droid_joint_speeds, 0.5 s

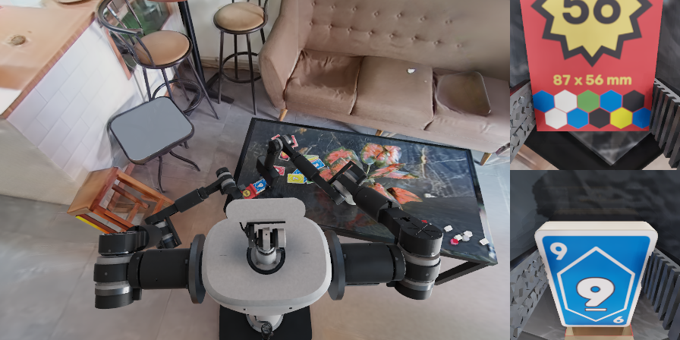R joints -39 100 48 -40 36 87 93, 547 -18 23, -9 16 -98, -87 -50 0, 55. L joints -114 -87 154 -97 -21 93 -7, 468 115 24, 10 -16 -98, -87 -50 0, 61. Camera -192 10 1290, 54 1 -84, -2 -100 -3

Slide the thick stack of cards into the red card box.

[-0.03, 0.03, -0.03, -0.02, -0.02, -0.01, 0.04, 0.45, 0.00, 0.00, 0.00, 0.00, 0.00, 0.00, 0.00, 0.75]
